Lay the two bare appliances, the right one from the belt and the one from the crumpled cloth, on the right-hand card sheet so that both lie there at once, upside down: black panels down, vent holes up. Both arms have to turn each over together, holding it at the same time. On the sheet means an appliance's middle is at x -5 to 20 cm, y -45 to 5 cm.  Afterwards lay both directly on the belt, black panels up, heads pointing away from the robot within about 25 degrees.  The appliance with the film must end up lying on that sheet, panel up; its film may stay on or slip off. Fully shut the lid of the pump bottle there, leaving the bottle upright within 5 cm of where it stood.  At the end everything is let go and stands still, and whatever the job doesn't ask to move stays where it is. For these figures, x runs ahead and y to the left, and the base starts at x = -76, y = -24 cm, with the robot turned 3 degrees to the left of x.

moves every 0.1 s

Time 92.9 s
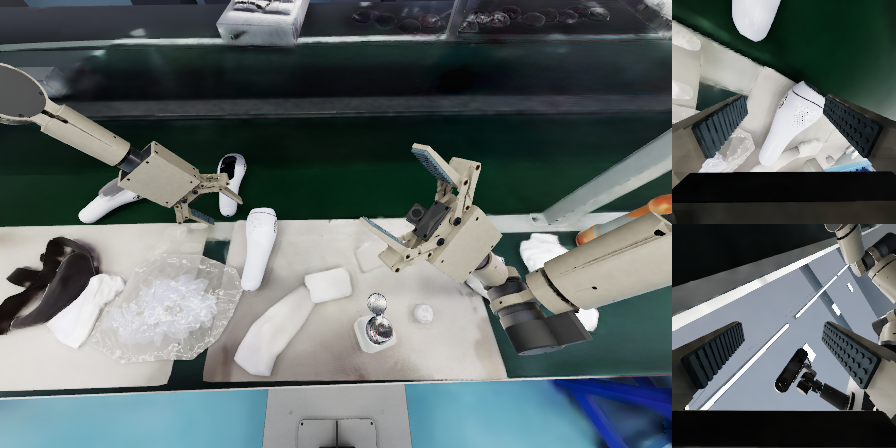C563 R510543282428432511443550434076e599542276 L439615312543590501578462549075e363534264 E500563

L505494484494496495500e490503495
hold
hold
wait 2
L506499497501502502500e505496502
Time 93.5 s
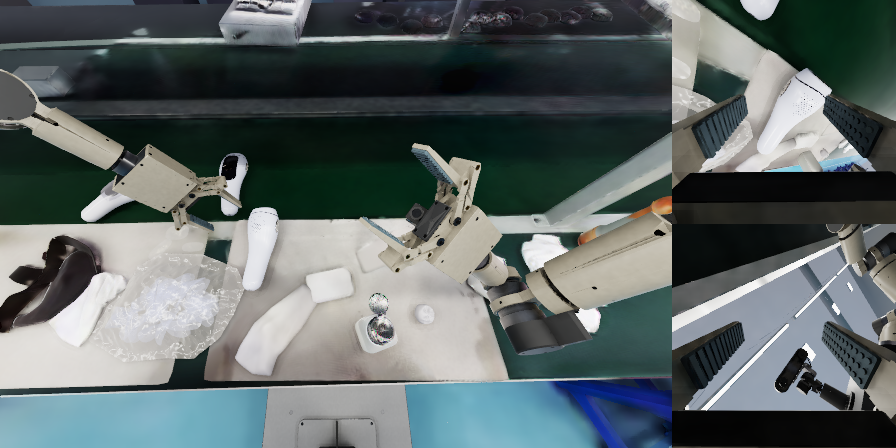C563 R510543282428432511443550434076e599542276 L441614309544590499577462551075e363533263 E500563

L521499487505507508500e520482506
L535500476511513515500e539465508
L537501468516517520500e554453505
L529504465520520522500e563448497
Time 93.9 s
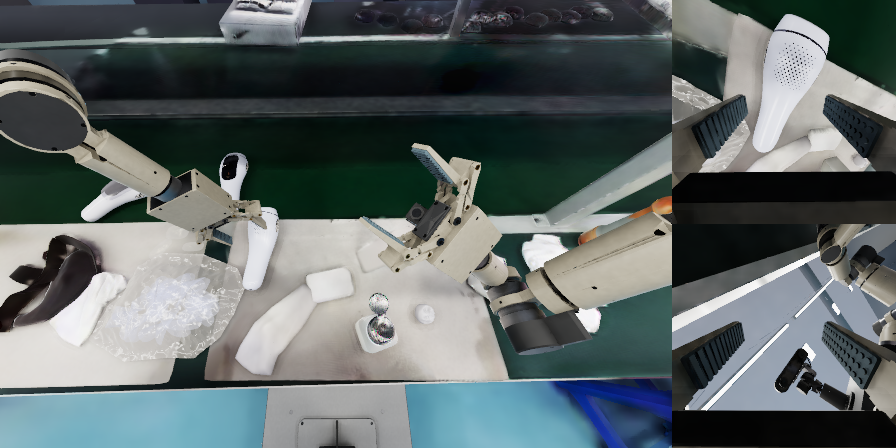C563 R510543282428432511443550434076e599542275 L454615298522597511593476527075e381519265 E500563

L516508467521520521500e565450487
L502510472518518519500e560458481
L492509480514514515500e547470480
L492505489508508509500e528483486
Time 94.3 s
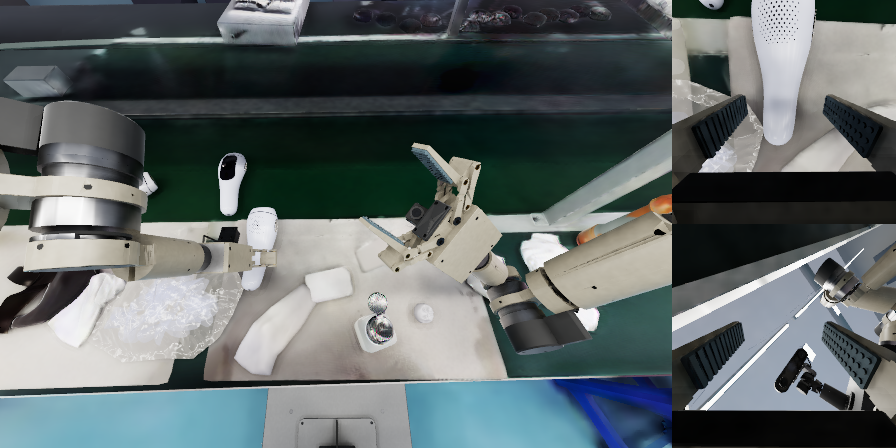C563 R510543282428432511443550434076e599542275 L455619287502595531600498501075e403503259 E500563

L497502497503503503500e510494494
hold
hold
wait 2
L500505502
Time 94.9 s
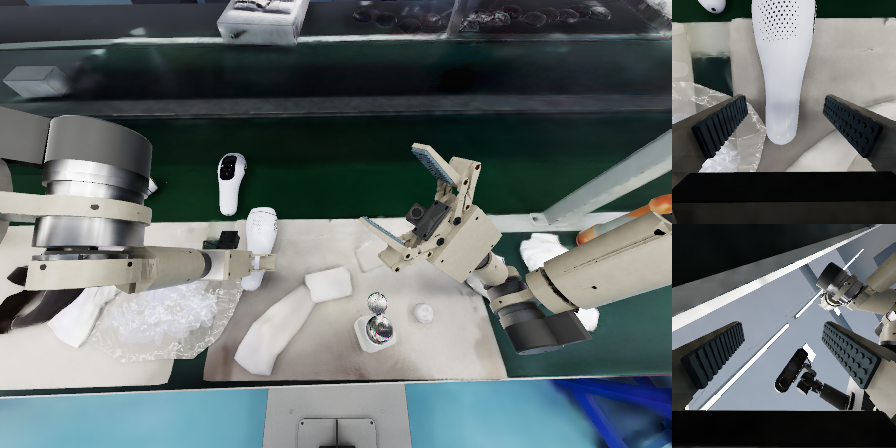C563 R510543282428432511443550434076e599542276 L455620287501594533600499499075e406502258 E500563

L499510505
L499512505
L499513505
L499513505
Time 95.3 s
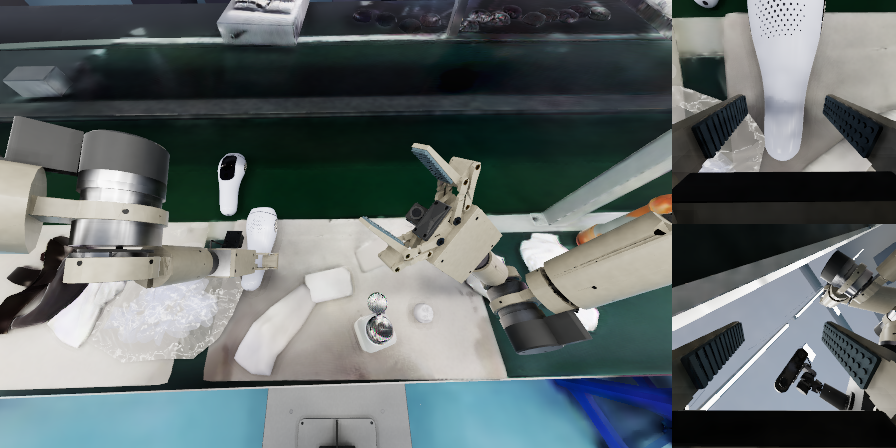C563 R510543282428432511443550434076e599542276 L454625289501594533600499499075e407505260 E500563

L499512505
L499512505
L500509503
L500506501
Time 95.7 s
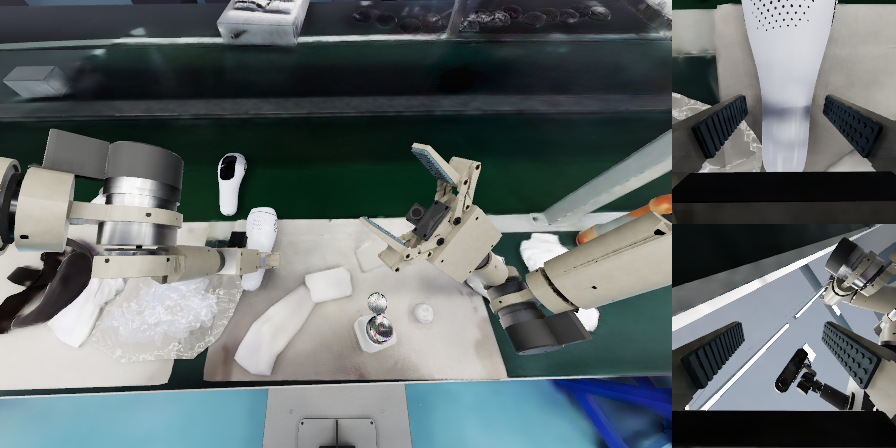C563 R510543282428432511443550434076e599542276 L454629291501594533600499499075e408508261 E500563

L500503501499500500460
L500501500499500500460
L500500500500500500460
L500500500500500500460
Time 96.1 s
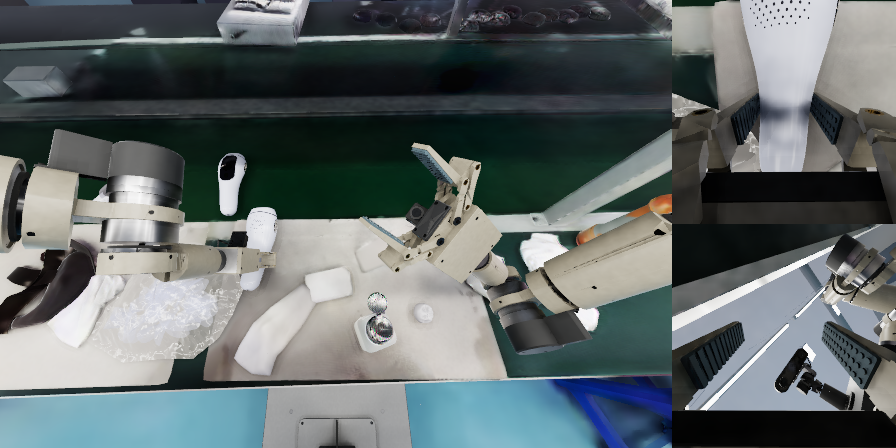C563 R510543282428432511443550434076e599542276 L454630291501595532600499499052e408509262 E500563

L500500500500500500460
L500500500500500500460
L500493500
L500486500
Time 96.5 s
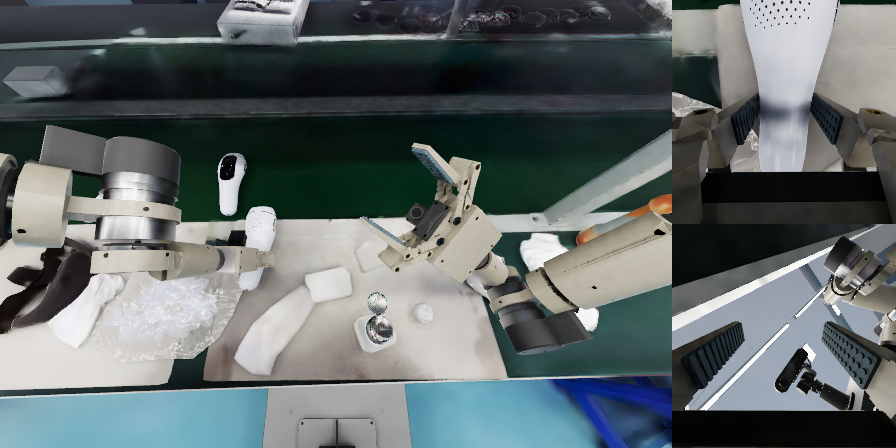C563 R510543282428432511443550434076e599542276 L454628291501595532600499499051e407507261 E500563

L501480501
L501476501
L505464505500494497490
L509453509500487494490
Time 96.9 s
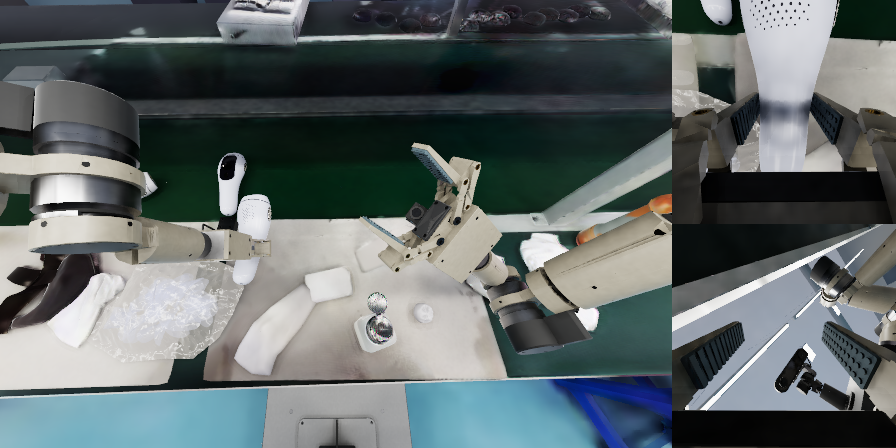C563 R510543282428432511443550434076e599542276 L455614292501595532600496507052e402502258 E500563

L510450511500486493490
L510450511499486493490
L510450511499486493490
L511450511500486493490
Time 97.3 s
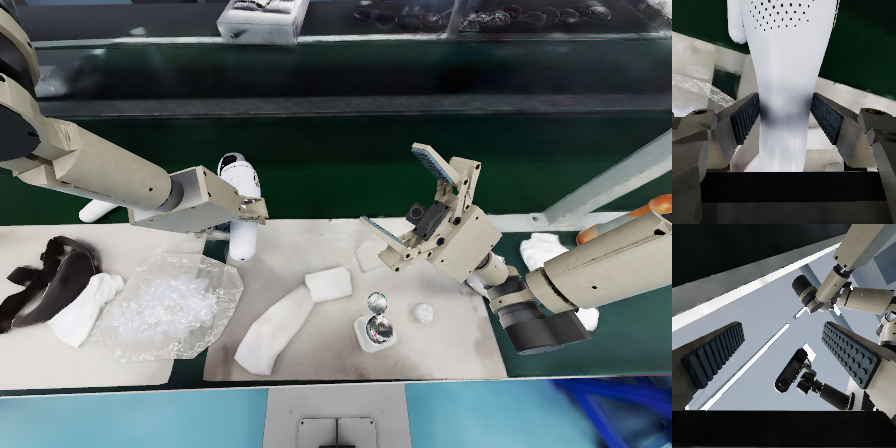C563 R510543282428432511443550434076e599542275 L459592297504595531595486529052e398495253 E500563

L510450510500486493490
L510450510500486493490
L510450511500485493490
L510451511499485493490
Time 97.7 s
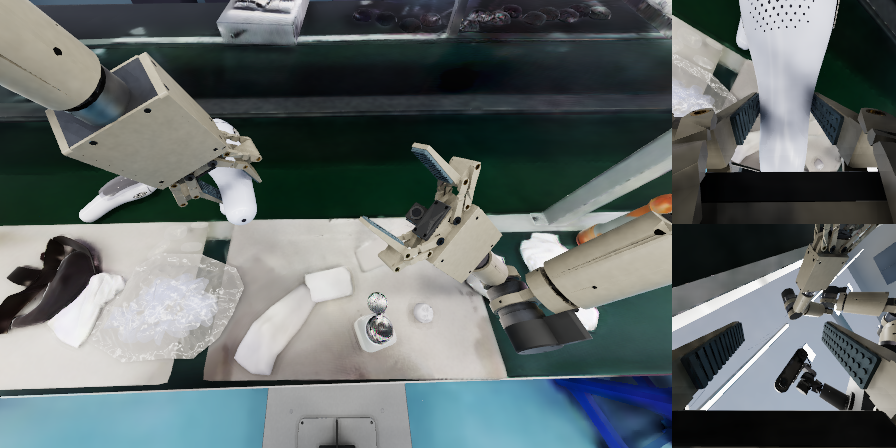C563 R510543282428432511443550434076e599542275 L463570301507595531583477550052e400490248 E500563

L506473506500493496490
L502494502
hold
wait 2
R505514512498502497500e505503500
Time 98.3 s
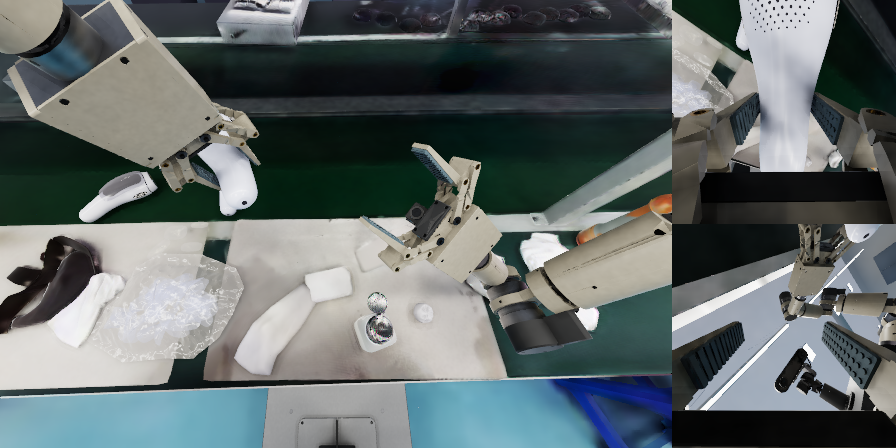C563 R511544283427433512443550434076e600543275 L464566302508594532581475553052e401489247 E500563

R517539535495507491500e514510500
R520543536495508490500e515510500
R510520516498504496500e506505500
R502503502
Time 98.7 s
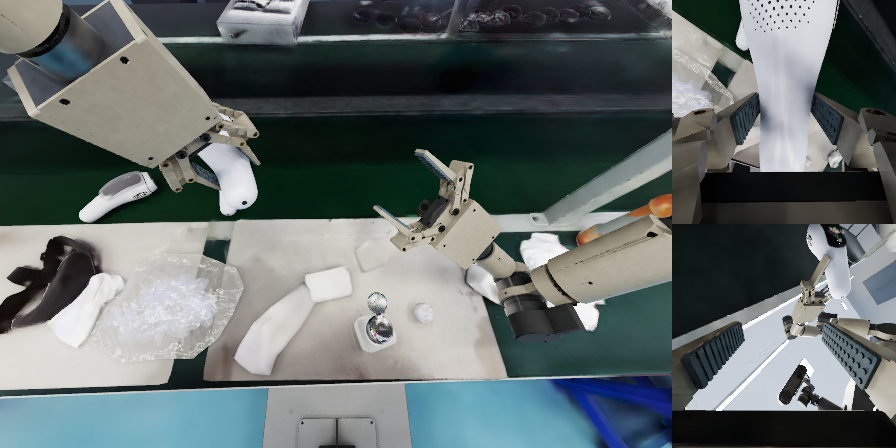C563 R516556293423440521443552437076e604546276 L464566302508594532581475553052e402489247 E500563

hold
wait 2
L533494495499498491490e510502501
L605476480495495472490e531509503
L647458463490493460490e544515503
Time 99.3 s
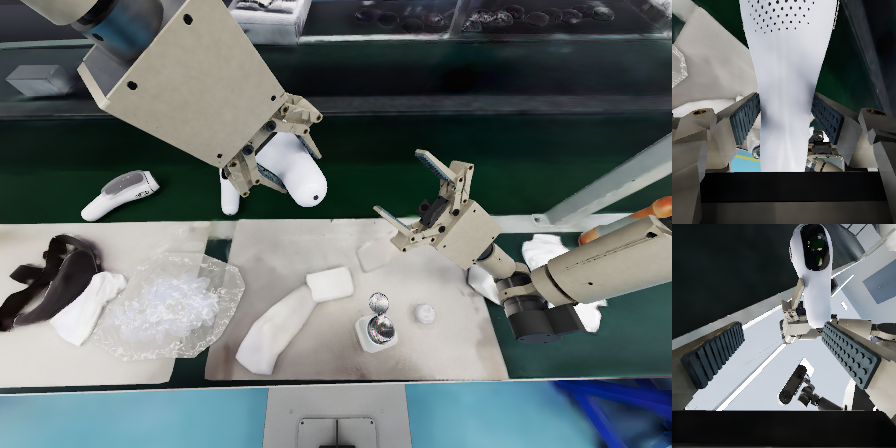C563 R516556293423440521443552437076e604546275 L496558296535590528567456559052e408491248 E500563

L612463465489495469490e535513502
L542485484495499489490e515506501
L505498497
L500500500
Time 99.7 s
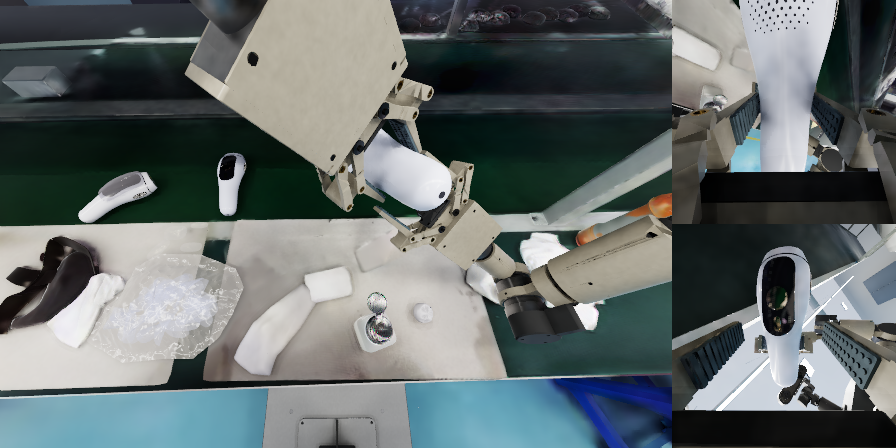C563 R516556293423440521443552437076e603546276 L515551289550583523557448564052e416494248 E500563

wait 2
R495496502
R491492503
R490491503
R491492502
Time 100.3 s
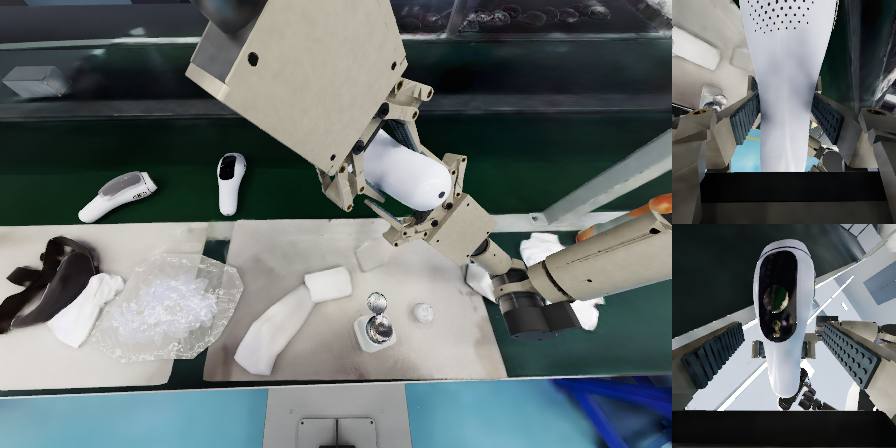C563 R513553294423441521443552437076e602544276 L515551289550583523557448564052e416494248 E500563

R491492502
R490492503
R490492503
R492493502
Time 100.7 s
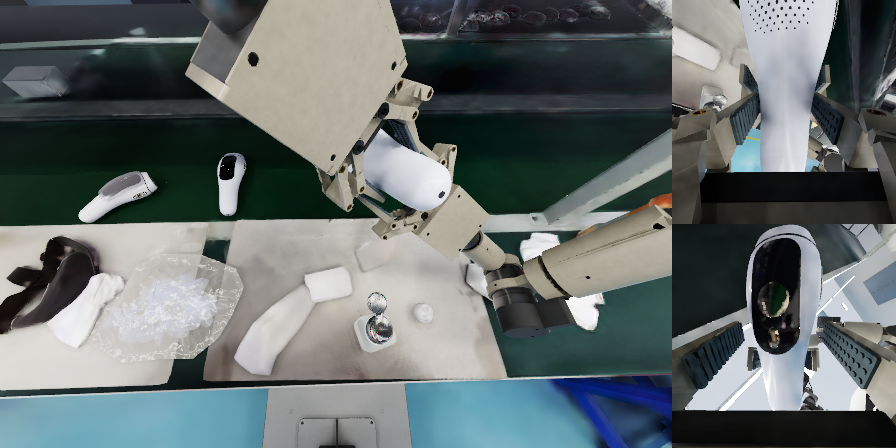C563 R509550295423441521443552437076e600542275 L515551289550583523557448564052e416494248 E500563

R495495501
R496496501
R497497501500500500460
R499499501500500500460
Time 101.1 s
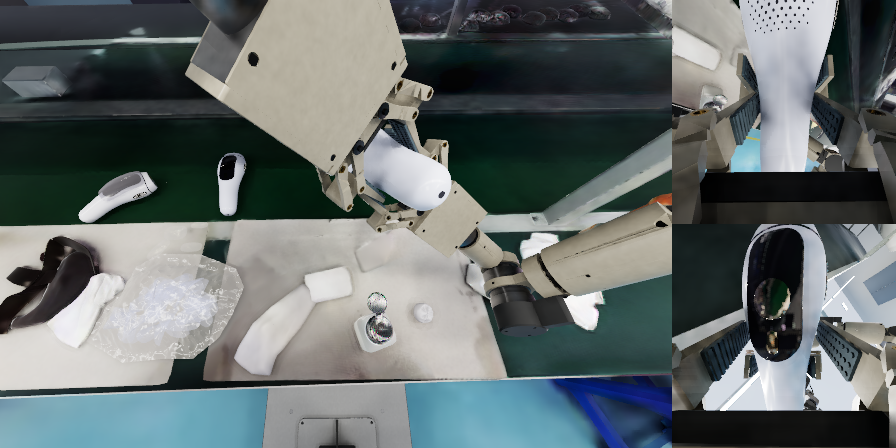C563 R507549296423441521443552437065e599541275 L515551289550583523557448564052e416494248 E500563

R500500500500500500460
R500500500500500500460
R500500500500500500460
R500500500500500500460
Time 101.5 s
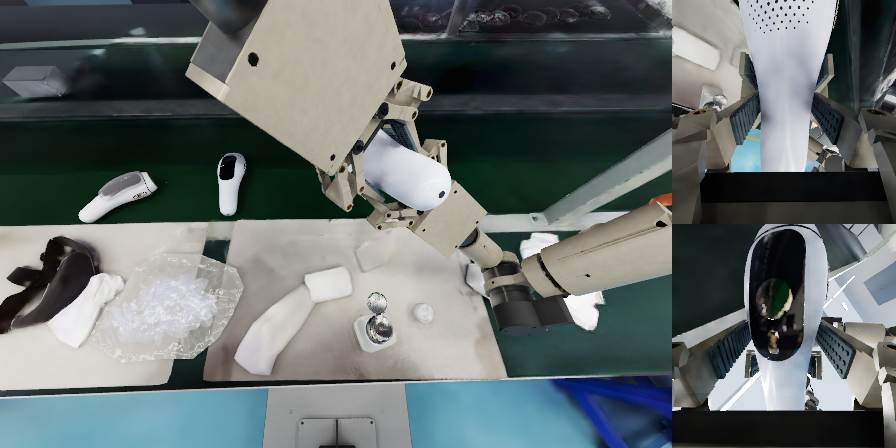C563 R507549296423440522443552437063e599540275 L515551289550583523557448564052e415494248 E500563

R501500499502500496490 L502500499501500496506
R502501499504500492490 L503499499503500492500
R504501499505501487490 L503498498504501487500
R506501498506502484490 L504498497505501484500
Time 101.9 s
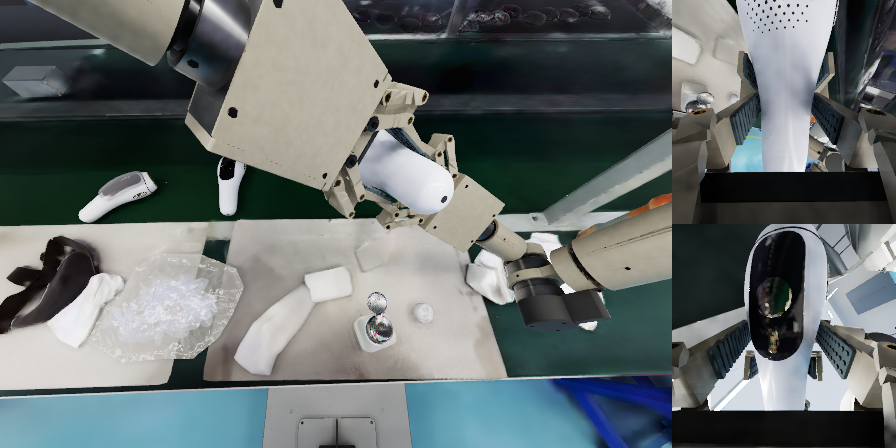C563 R508549295414452519451564440064e603531274 L517551289563573527549436560052e405494250 E500563

R506501498507502484490 L504498497505501484500
R506501499506501483490 L504498498505501484500
R506501499505501483490 L504498498505501483500
R506500499506502484490 L503499498505502483500
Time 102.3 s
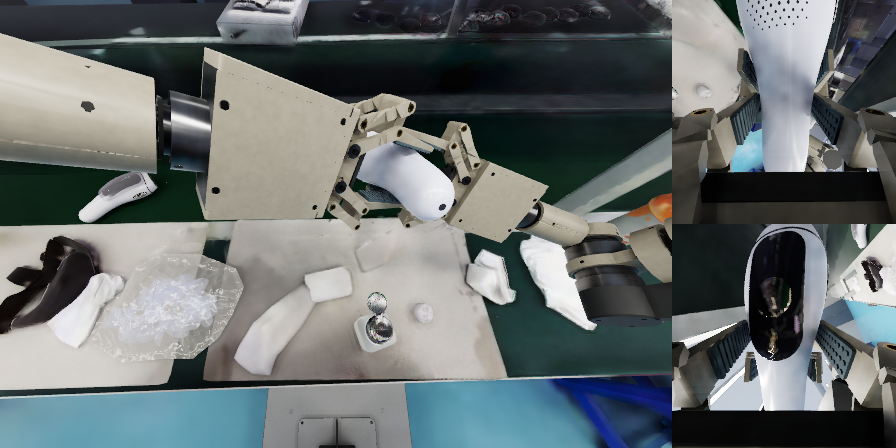C563 R511551295405474518469579447064e607512268 L520550288580551531531421553052e394496254 E500563

R506500498506502483490 L503499498504502484500
R507501498504502483490 L503499498503501484500
R507500498504502483490 L503499498503501483500
R506500498504502483490 L503499499503502483500
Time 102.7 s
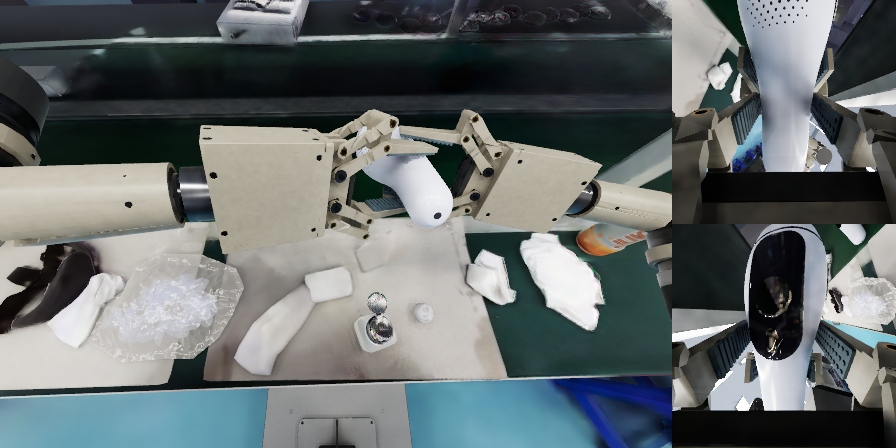C563 R514552294402499520490588453063e607495256 L522549287592526531509412547051e390501257 E500563

R506500498504501483490 L503500499503502483500
R506500498503501483490 L503501499502502483500
R506500498503502483490 L503501498502502484500
R506500498503502483490 L503500498501501483500
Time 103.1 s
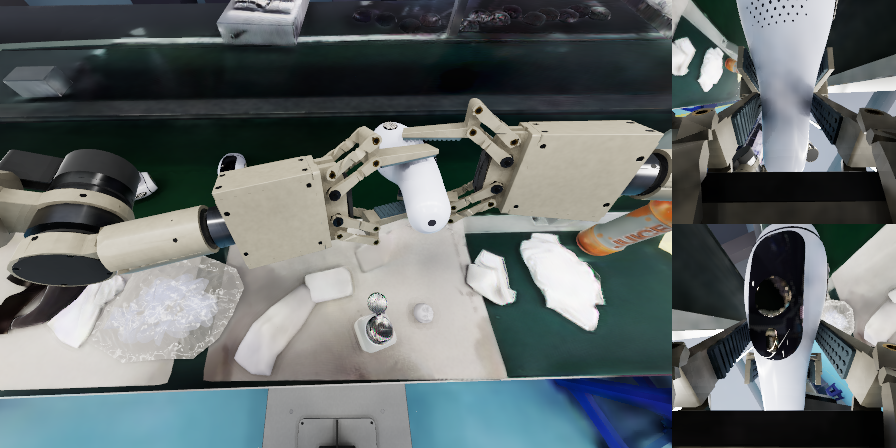C563 R517552294406525523513589457063e603481241 L524548286596499528486411543051e391516265 E500563

R507500497502502482490 L503501498501502483500
R507499497502502482490 L503501498501502483500
R506499498502502483490 L503501499500502483500
R505500498501501485490 L502501499499502485500
